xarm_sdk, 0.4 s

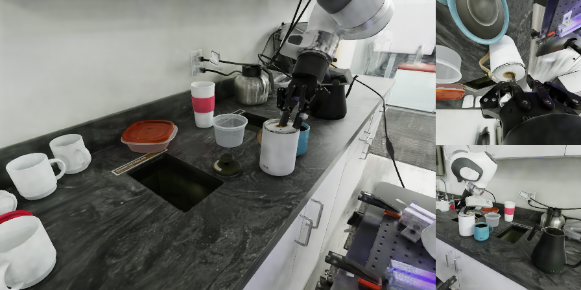R 385 36 145, -4 60 -80, -95 23 22, 37. Camera 165 555 385, 58 -66 -48, -76 -65 -2
arm.set_servo_cartesian([384.6, 35.5, 144.7, 165.0, 34.0, -112.1])
arm.set_gripper_position(356)

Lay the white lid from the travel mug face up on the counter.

arm.set_servo_cartesian([386.3, 32.5, 140.2, 165.1, 33.3, -111.8])
arm.set_gripper_position(359)
